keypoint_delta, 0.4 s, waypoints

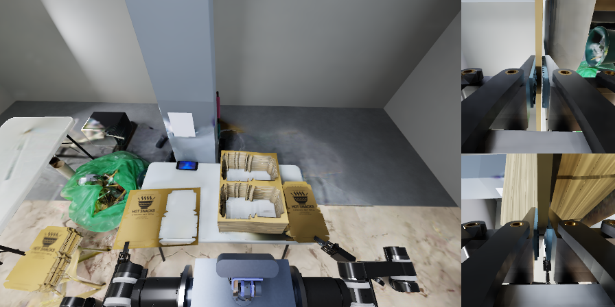R 543 1222 333, -80 -1 61, -2 100 -1, 4. L -596 1295 314, -10 0 100, 0 100 0, 5. Camera 1305, 2 78 63, 100 -3 0

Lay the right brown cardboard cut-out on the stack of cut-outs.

R500509500500503500500494501 L498508500501494500501504500
